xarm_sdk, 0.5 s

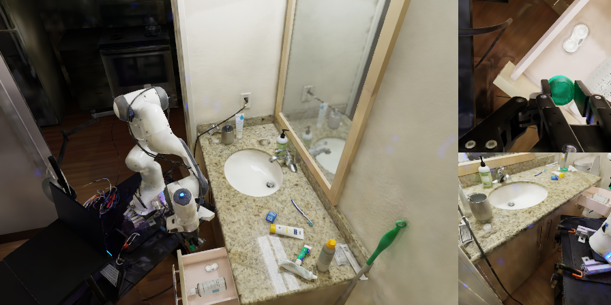R 444 -130 51, 1 6 -100, 100 8 1, 31. Camera 1041 -589 1211, -49 58 -64, 76 64 0
arm.set_servo_cartesian([443.9, -129.9, 51.4, 179.3, -3.2, 94.4])
arm.set_gripper_position(298)

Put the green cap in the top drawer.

arm.set_servo_cartesian([477.3, -160.0, -102.3, 180.3, 0.1, 78.2])
arm.set_gripper_position(4)
